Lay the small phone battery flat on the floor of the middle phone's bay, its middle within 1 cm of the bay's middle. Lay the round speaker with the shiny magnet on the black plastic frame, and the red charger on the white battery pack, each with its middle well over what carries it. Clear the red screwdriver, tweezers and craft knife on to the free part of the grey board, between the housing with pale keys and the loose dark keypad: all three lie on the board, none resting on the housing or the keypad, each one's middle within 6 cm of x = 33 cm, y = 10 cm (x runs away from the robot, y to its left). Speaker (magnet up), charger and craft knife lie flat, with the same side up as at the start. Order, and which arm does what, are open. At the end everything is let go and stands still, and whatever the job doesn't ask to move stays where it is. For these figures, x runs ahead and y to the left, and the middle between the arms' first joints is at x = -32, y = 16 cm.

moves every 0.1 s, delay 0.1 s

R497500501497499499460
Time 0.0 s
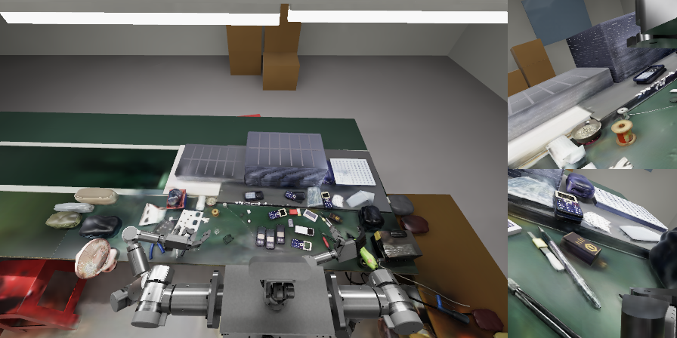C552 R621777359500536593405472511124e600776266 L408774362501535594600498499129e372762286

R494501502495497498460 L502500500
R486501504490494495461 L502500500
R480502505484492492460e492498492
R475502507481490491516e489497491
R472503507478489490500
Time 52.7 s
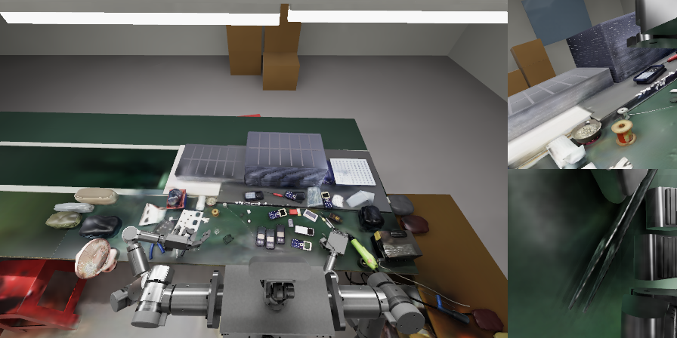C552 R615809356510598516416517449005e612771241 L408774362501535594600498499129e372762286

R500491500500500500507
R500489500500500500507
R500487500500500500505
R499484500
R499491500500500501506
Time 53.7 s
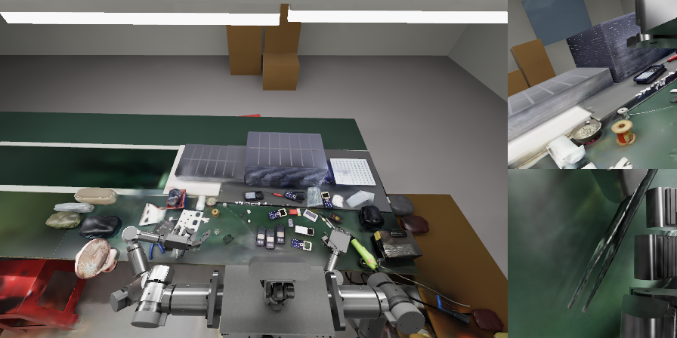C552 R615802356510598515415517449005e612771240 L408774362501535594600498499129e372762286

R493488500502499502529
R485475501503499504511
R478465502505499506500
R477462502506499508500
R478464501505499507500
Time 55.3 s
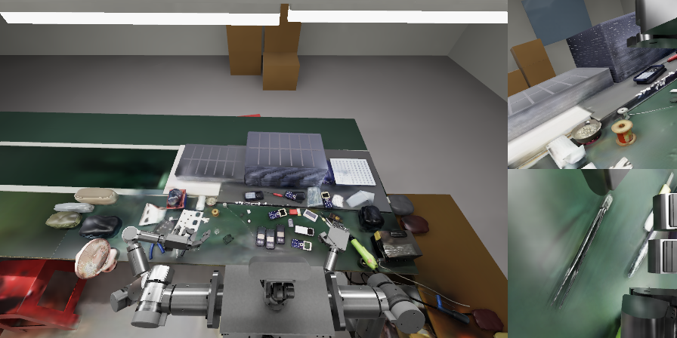C552 R605786357498597523415510448027e605770238 L408774362501535594600498499129e372762286

R513515497495501496500
R519523497492502494500
R517529497494502496500
R514533497497501498500
R508527498
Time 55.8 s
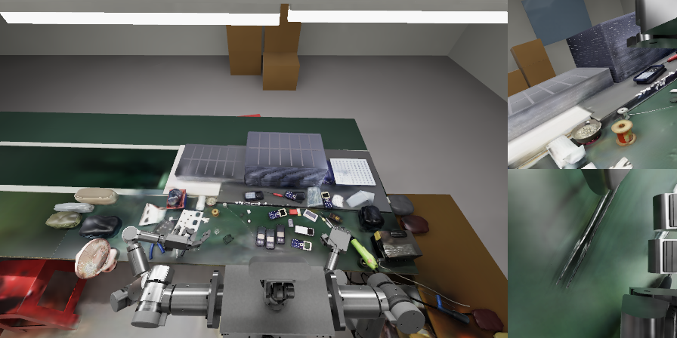C552 R612798355505599514415511449027e607770239 L408774362501535594600498499129e372762286

R504519499
R502511500
R501508500
R500505500
R500504500
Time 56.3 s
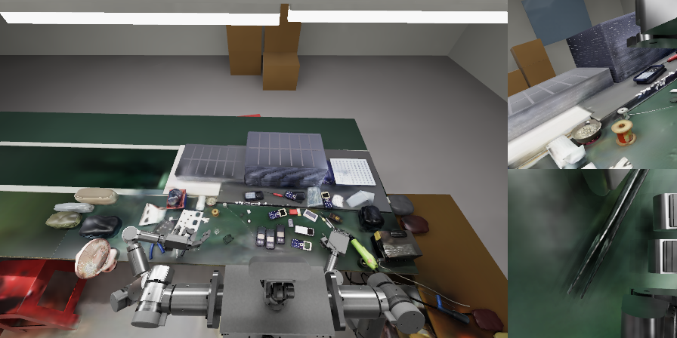C552 R614806355505599513415511449027e610770239 L408774362501535594600498499129e372762286

R501504500
R501504500
R500505500500500499492
R500506500500500498492
R500505500501500498492
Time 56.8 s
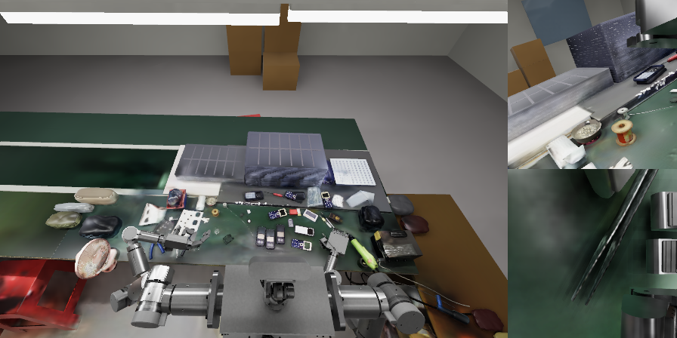C552 R614808355506599513415512449020e610771240 L408774362501535594600498499129e372762286

R500505500502500498493
R501504500501500498493
R501502500501500498495
hold
R500501500500500500506
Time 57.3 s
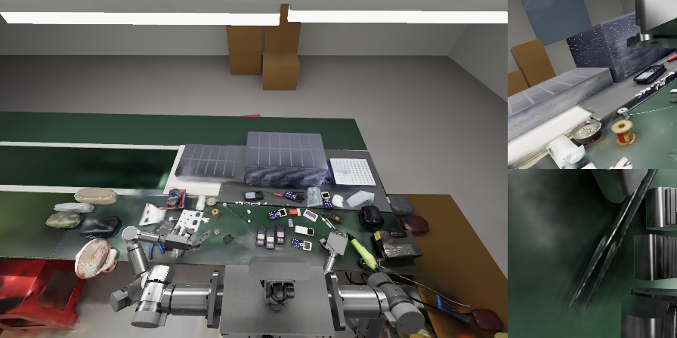C552 R614810355509598516415516450005e611771240 L408774362501535594600498499129e372762286

R500499499500500500506
R500496499500500500506
R500492500499500500506
R500489500500500500506
R499486500500500500506
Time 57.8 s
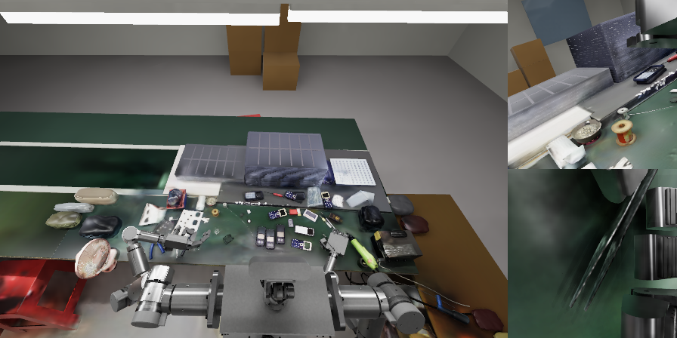C552 R615808355510598515415517450005e610771240 L408774362501535594600498499129e372762286

R500484500500500500507
R499491500500500501507
R499499500500500500506
hold
hold
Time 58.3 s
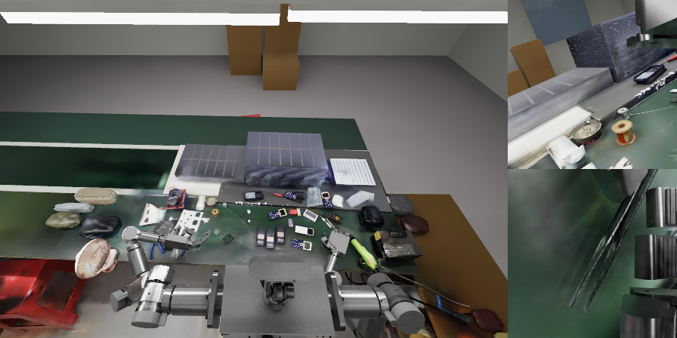C552 R614803355510598515415517450006e610770239 L408774362501535594600498499129e372762286

hold
hold
R497494500501500501528
R493488500502500502528
R485475501503499505510
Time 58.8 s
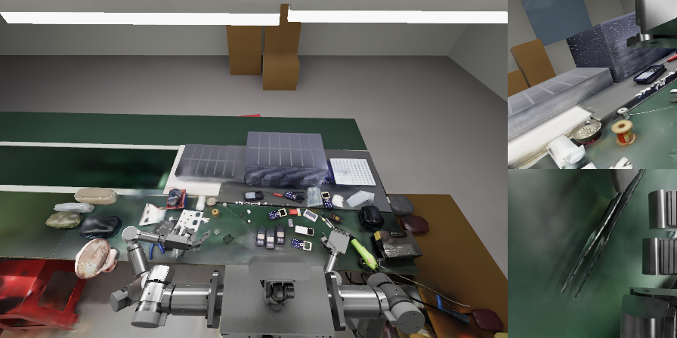C552 R613801355509598516415516450022e609770239 L408774362501535594600498499129e372762286

R478463501505499507500
R477462501505499507500
R478464501505499507500
R487480501503499505500
R495495500
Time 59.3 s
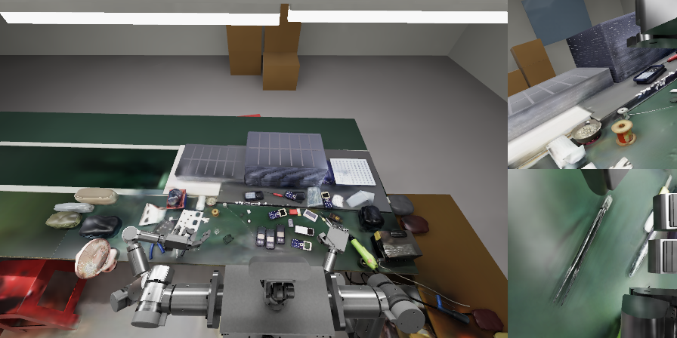C552 R602784356498597525415511449027e602769237 L408774362501535594600498499129e372762286

R502506500
R506512500499500499500
R504508500e497498497
R501502499e494498497
hold
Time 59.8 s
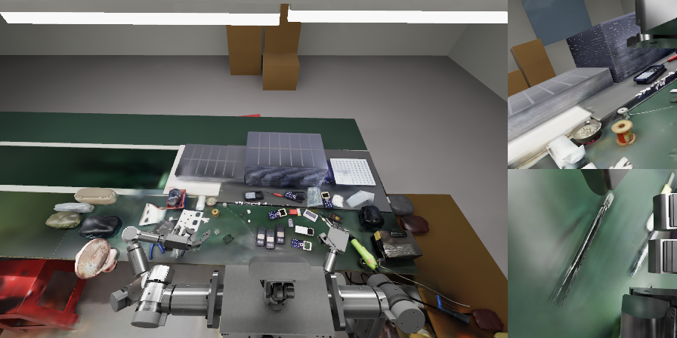C552 R604786356498597524415510449027e602769237 L408774362501535594600498499129e372762286

hold
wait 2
R503504500498501499500
R507507500497501498500
R513515500494502497500
R518523500492502494500
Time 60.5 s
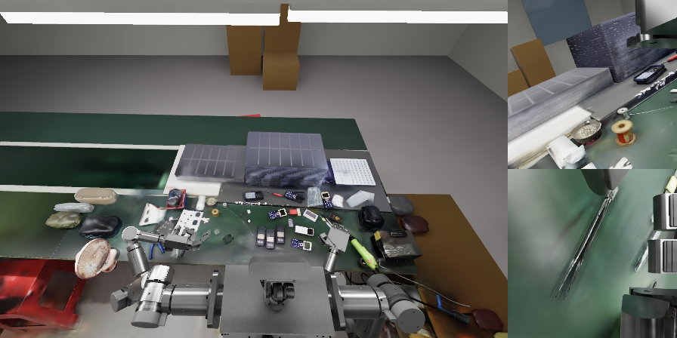C552 R606789355500598520414510450027e602769237 L408774362501535594600498499129e372762286

R516529501494502496500
R513534501497501498500
R507527500
R503519499
R502511500
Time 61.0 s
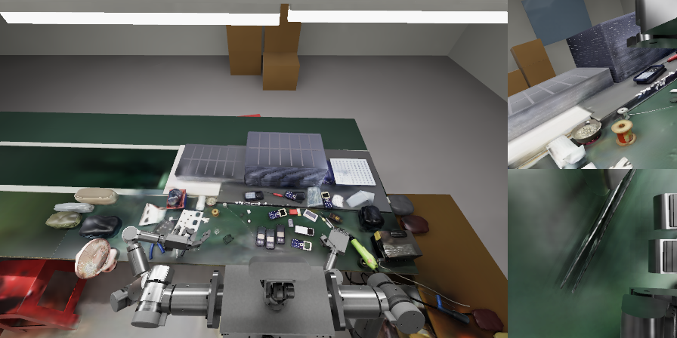C552 R612803355505599512414511451028e605770239 L408774362501535594600498499129e372762286

R501507500
R500505500
R500504500
R500504500
R500504500
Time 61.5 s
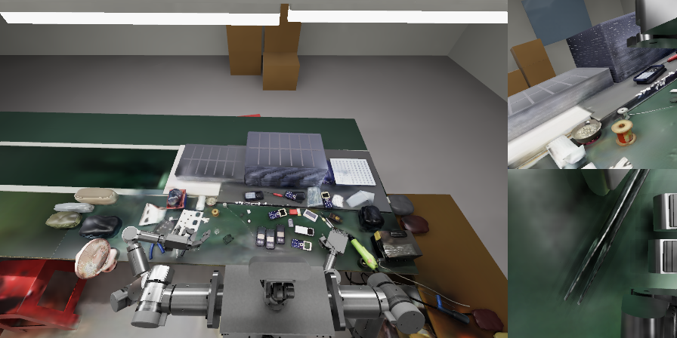C552 R612807355505599512414511450028e606770239 L408774362501535594600498499129e372762286

R500505500500500499492
R500505500501500498492
R501506500501500498490
R501506500501500498492
R500504500501500498493
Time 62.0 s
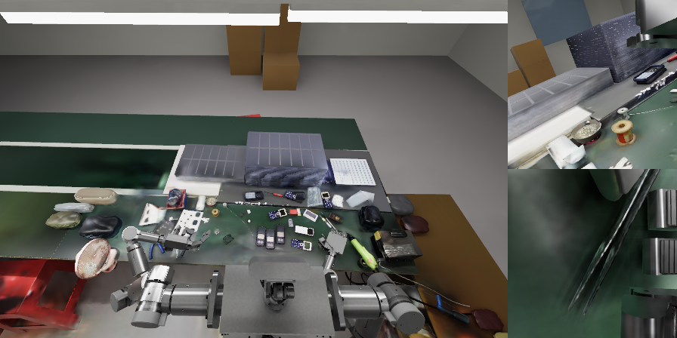C552 R612809355507599514414513451013e606770240 L408774362501535594600498499129e372762286

R500502500501500498500
hold
R500501500500500499506
R500498500500500499505
R500495499500500500505
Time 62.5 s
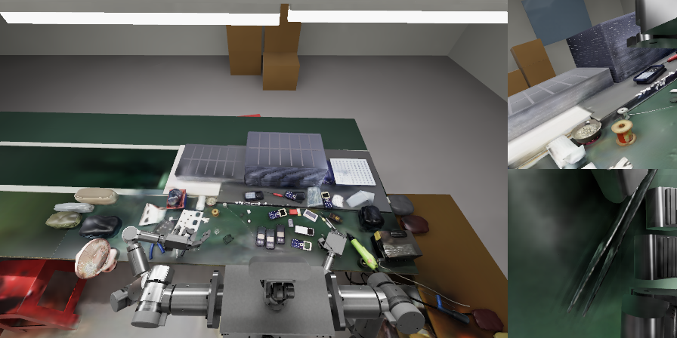C552 R612809356510598516414517451006e606771241 L408774362501535594600498499129e372762286

R500492500500500501506
R500489500500500500506
R500486500500500500505
R500484500500500500505
R499490500500500501506
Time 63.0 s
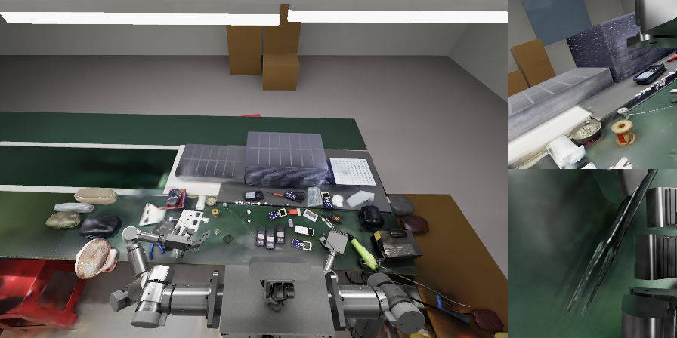C552 R613804355511598515414517451005e606770239 L408774362501535594600498499129e372762286

R499498500500500501506
R500501500500500500506
R500500500500500500507
R500500500500500500507
R500500500500500500506
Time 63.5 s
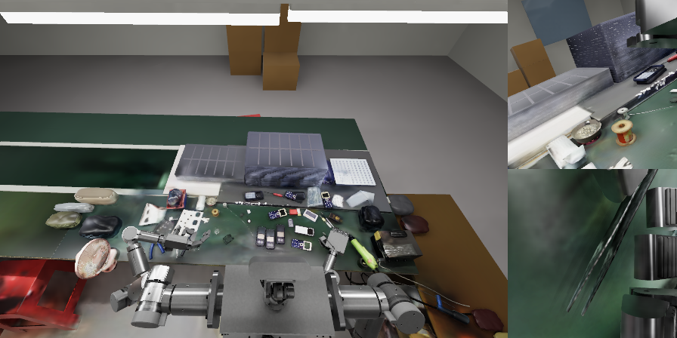C552 R613803355510598515414516451005e605770239 L408774362501535594600498499129e372762286

hold
R500500500500500500505
R496494500501500501528
R493488501502500502528
R485475502504499504511
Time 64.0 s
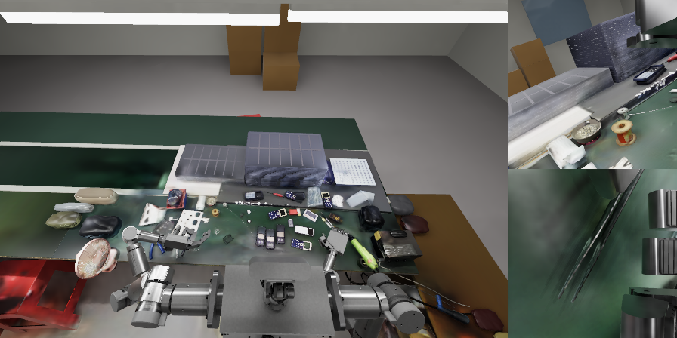C552 R612801355509598516414516451022e604770239 L408774362501535594600498499129e372762286

R478463502505499506500
R477462501505499507500
R478463501506499507500
R487480501503499505500
R496494501
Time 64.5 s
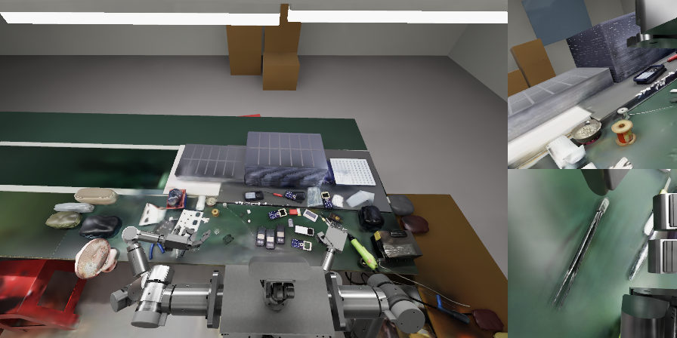C552 R601784356498597525414511450027e598769238 L408774362501535594600498499129e372762286

R502506500
R506512499499500499500
R504508499e497498497
Re494498498
hold
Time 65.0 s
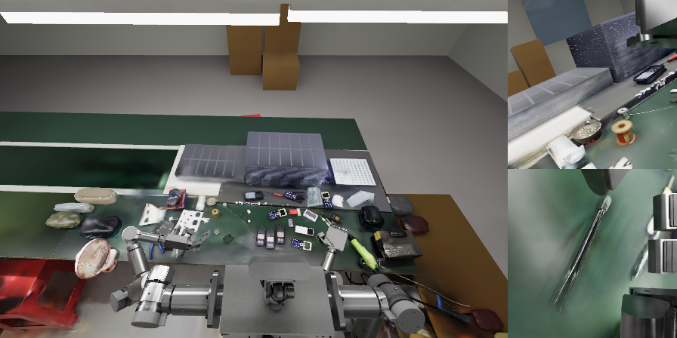C552 R602786356498597524414510451027e598768237 L408774362501535594600498499129e372762286

hold
hold
R504503500498500499500
R507506499497501499500
R513515498495501497500
R519522497492501494500
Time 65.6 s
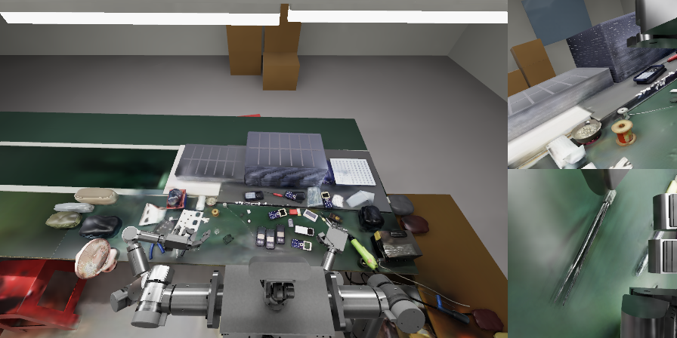C552 R604788356500598520414510451027e598768237 L408774362501535594600498499129e372762286

R517529497494500496500
R514534498497500498500
R508526498
R504519499
R502512500
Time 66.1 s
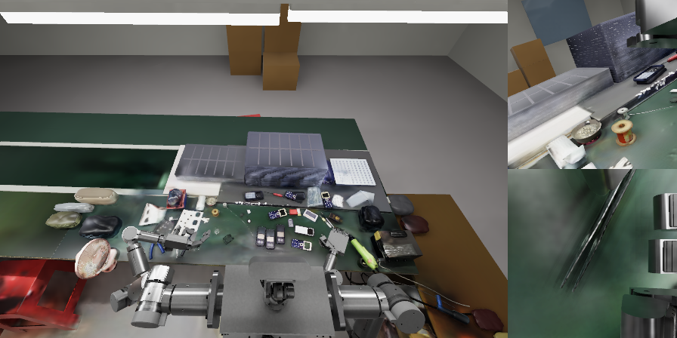C552 R611803354505599513414511450028e602769237 L408774362501535594600498499129e372762286

R501507500
R500505500
R500504500
R500504500
R500504500
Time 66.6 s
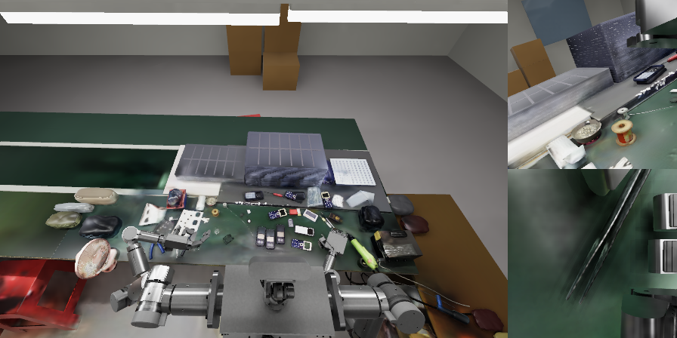C552 R611807354505599512414511450028e603769238 L408774362501535594600498499129e372762286

R500505500500500499492
R500505500501500498492
R500505500501500498490
R501506499501500498492
R500504500501500498495
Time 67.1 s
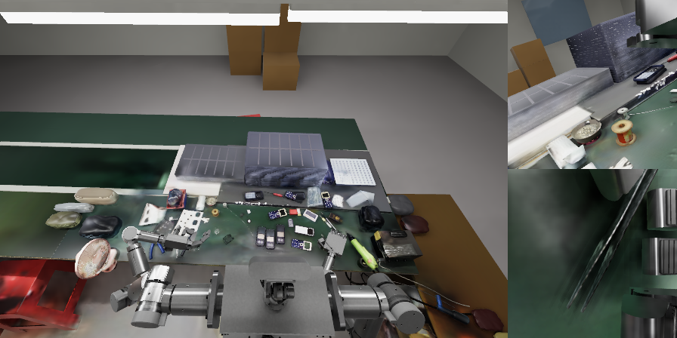C552 R611809354507599514414514451011e604770239 L408774362501535594600498499129e372762286

R500502500501500498500
hold
R500501500500500499507
R501498499500500499506
R500495499
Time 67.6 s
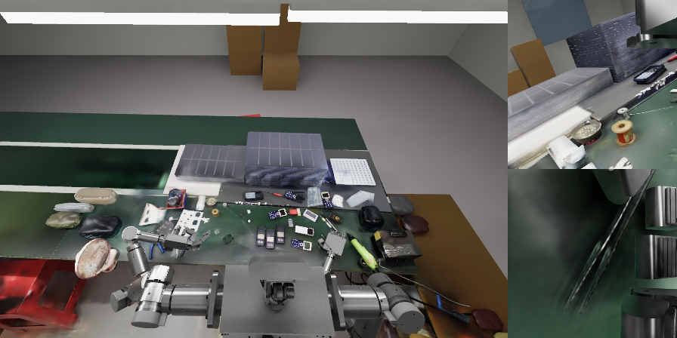C552 R611809354510598516414517451005e604770239 L408774362501535594600498499129e372762286

R500492500500500500505
R500489500500500500506
R499486500500500501505
R499485500500500501505
R499491500500500500507
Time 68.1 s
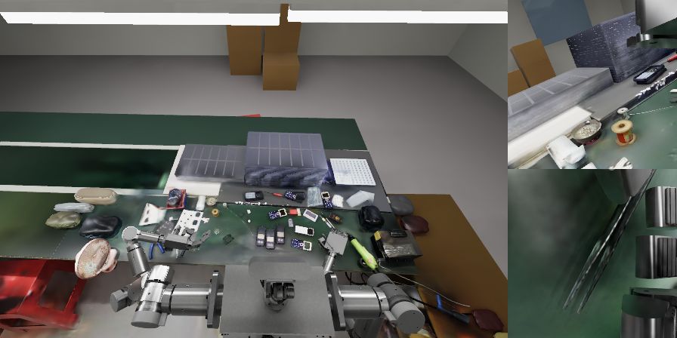C552 R612804354511598515414517451004e603769238 L408774362501535594600498499129e372762286

R499498500500500500507
R500500500500500500505
hold
hold
R495498503500498500500
R491495507500496500500
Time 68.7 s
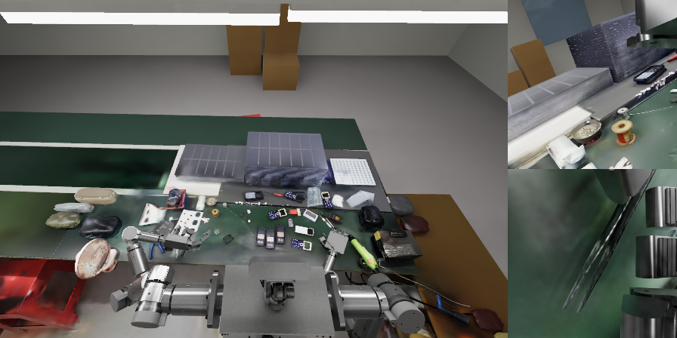C552 R612802354511598515415517451005e603769238 L408774362501535594600498499129e372762286

R481490515501493500500
R472486522502490499500
R461486531503487499500
R454488537503485499500
R453494538503484499500
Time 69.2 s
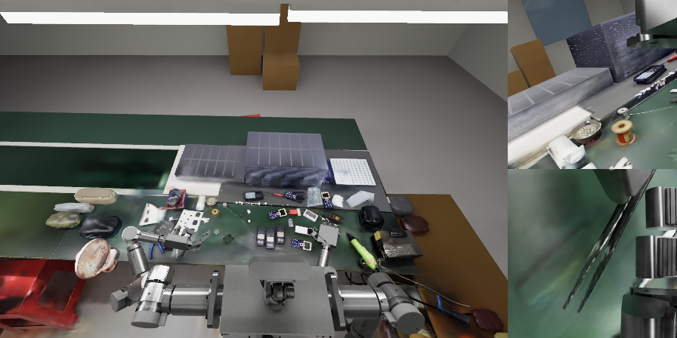C552 R597797366509598519425520437005e602772245 L408774362501535594600498499129e372762286

R452498539503484499500
R452499539503484498500
R452499539503485499500
R452500539503485499500
R452499540503484498500e505501549
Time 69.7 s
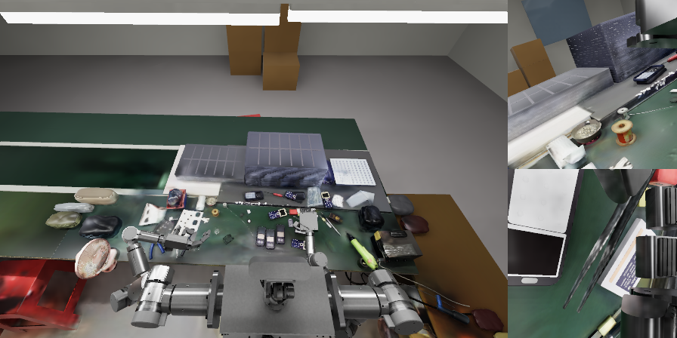C552 R571796387504596527447525419005e602775265 L408774362501535594600498499129e372762286

R453498539503484498500e504497551
R452498540503484498500
R452500540503485498500
R452502540504485498500
R458504536503488498500
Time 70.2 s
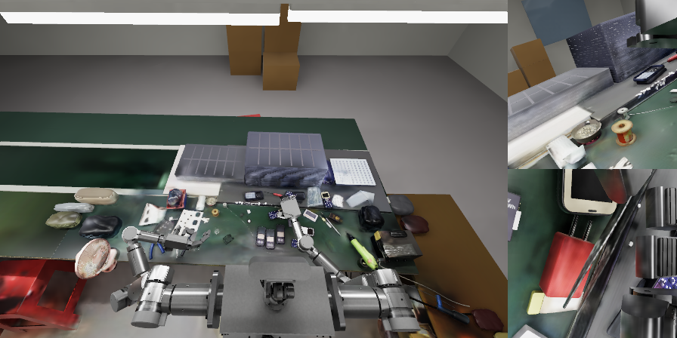C552 R544797408496595531474530408005e601772292 L408774362501535594600498499129e372762286

R464507533502492498500
R475508523502495498500
R484503517502497498500
R492504508
R499506502
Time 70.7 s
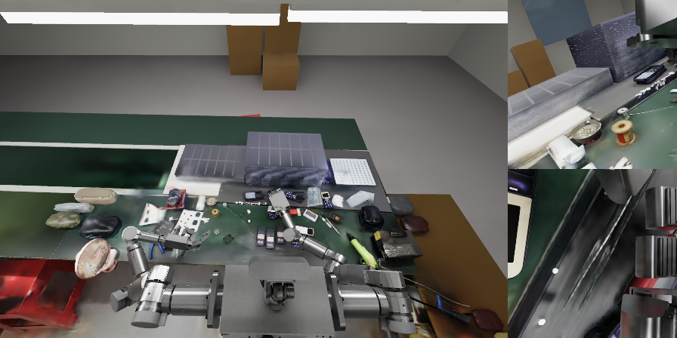C552 R529801421494594533486532406005e595760312 L408774362501535594600498499129e372762286

R500503500
R500502500
R500499500500500500513
R500496500500500499513
R500495500500500500515
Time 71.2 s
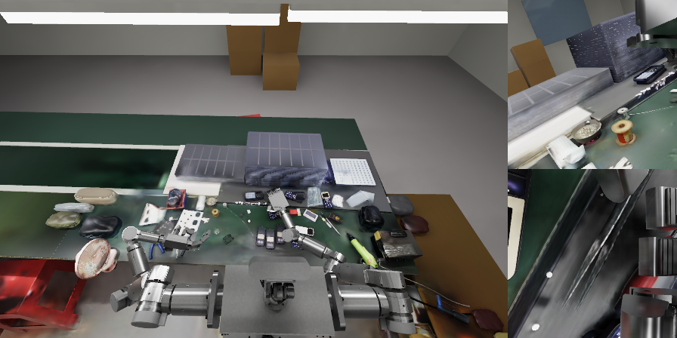C552 R529801421495594535486534407011e594759314 L408774362501535594600498499129e372762286

R500494500500500500511
R501497500500500500505
hold
hold
hold
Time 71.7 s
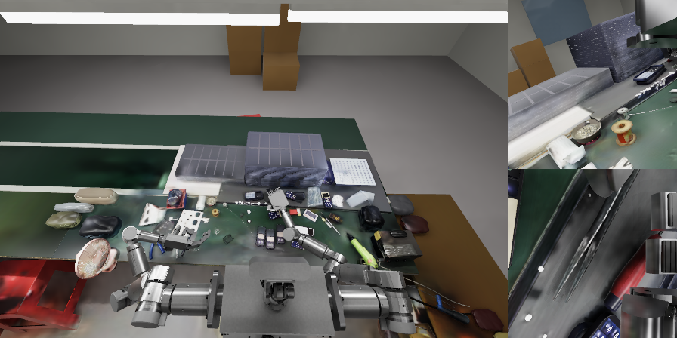C552 R529799421495594535486534407023e595761312 L408774362501535594600498499129e372762286

hold
R504494498500501500500
R509490497500502500500
R520483492499505502500
R530477488498507503500
R534481485498510505506
R535486484498513505506
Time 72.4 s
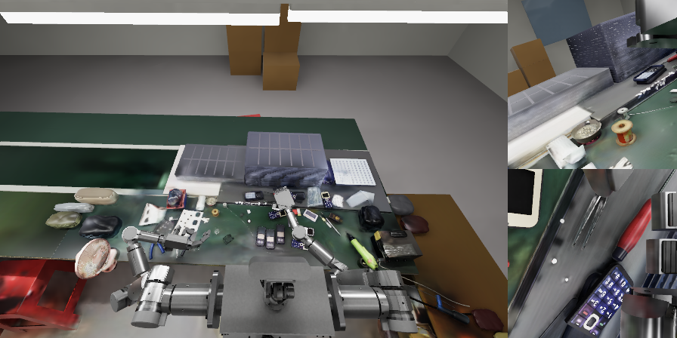C552 R539790418497594535478533408025e597767301 L408774362501535594600498499129e372762286

R546492480497519506500
R557496477496525508500
R560498476496526507500
R561499475496526507500
R562498475497526507500
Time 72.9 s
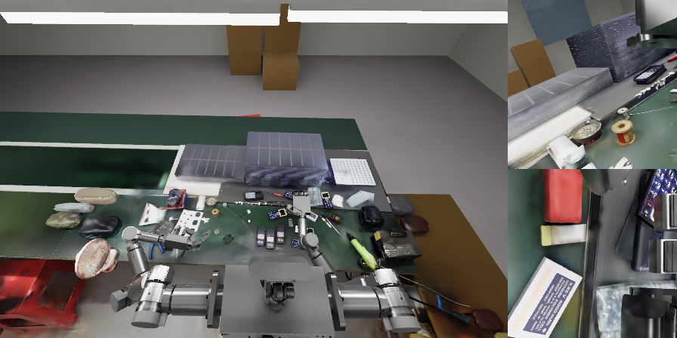C552 R567787406499596529440523424029e593772284 L408774362501535594600498499129e372762286

R562498475497526507500e492500486
R556499478497524506500e495499494
R551499480497521505500
R538504486497515503500
R525510491498509501500
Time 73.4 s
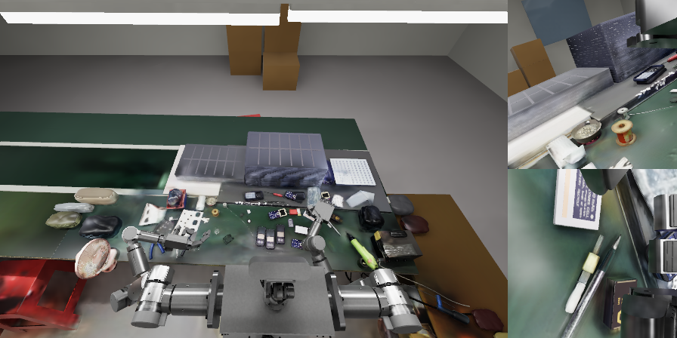C552 R597786394501597524411512456029e588772277 L408774362501535594600498499129e372762286

R515512495499504499500e511504501
R510513497499501498500e514505502
R505508499
R501501500
hold
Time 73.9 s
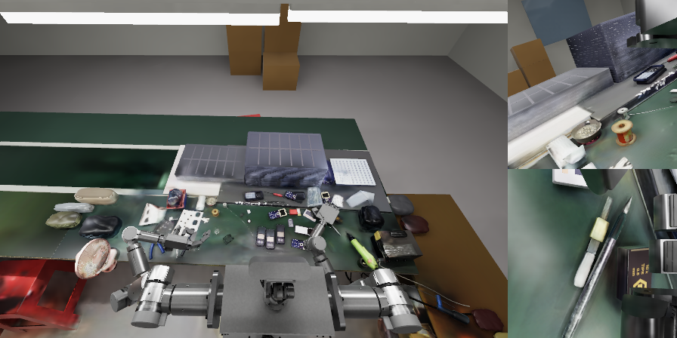C552 R604792392504598521409512461029e591772277 L408774362501535594600498499129e372762286

hold
R503501501501498499540
R505501502502496497540
R510500505504491492528
R514500507506487489514
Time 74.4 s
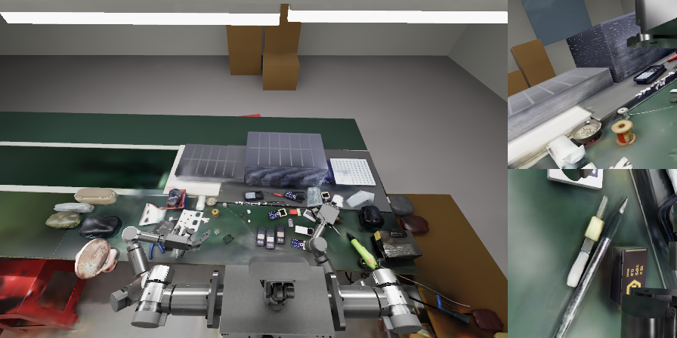C552 R605792393506597524411516457070e596773276 L408774362501535594600498499129e372762286

R518502508507483486506
R520502509508481484500
R517503508507485486500
R514505506505489488500
R512510505503492492500
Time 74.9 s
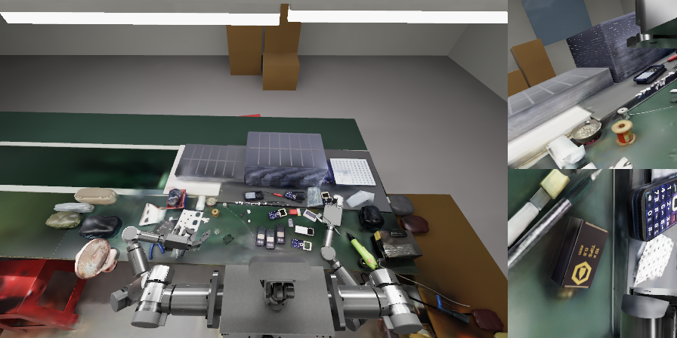C552 R614793397518590540433541439078e620776272 L408774362501535594600498499129e372762286

R510515504503494494500
R505512502502498497500
R502508501
R500505500
R500504500
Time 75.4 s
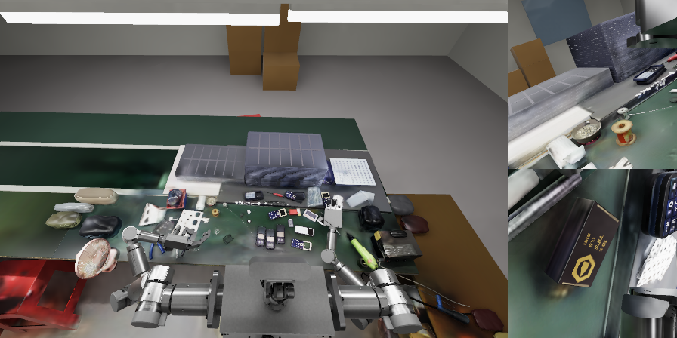C552 R617799398521587544440548436078e628775274 L408774362501535594600498499129e372762286

R500503500
hold
R500501497
R499501494
R497500487
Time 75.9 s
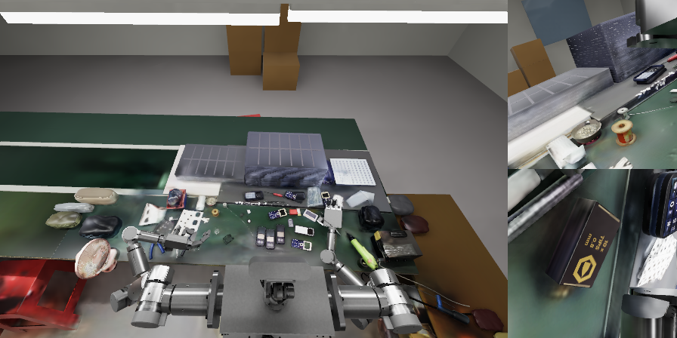C552 R617799398522587545440548436077e628775273 L408774362501535594600498499129e372762286

R495500481
R494501477
R495500477
R495501476
R495501476
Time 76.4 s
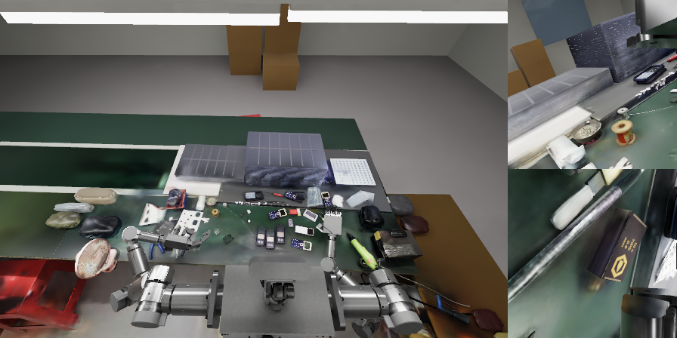C552 R614800387521587544440547436078e628775265 L408774362501535594600498499129e372762286

R495500477
R495500478
R496500484
R498500491
R500497496
